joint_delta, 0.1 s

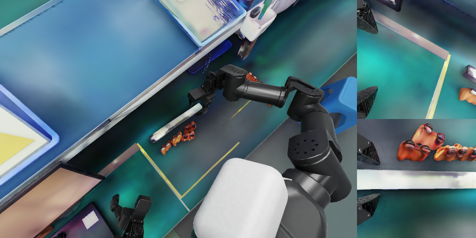R joints -29 -54 45 -97 2 27 66, 421 -253 20, 3 38 -92, 100 -7 0, 54. L joints 37 71 -1 -155 29 64 12, 294 261 92, 56 -12 -82, -75 -48 -44, 92. Camera 214 40 1007, 22 -19 -96, -65 -76 0

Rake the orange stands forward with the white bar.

R501500500503500497499502 L500500500500500500500499
